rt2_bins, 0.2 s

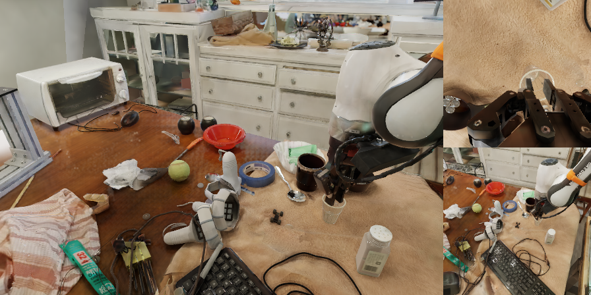R 418 -43 78, -1 0 -100, 57 82 0, 23. Camera 371 526 523, 46 -73 -51, -85 -52 -2

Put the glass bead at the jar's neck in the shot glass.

0 137 136 143 130 132 140 188
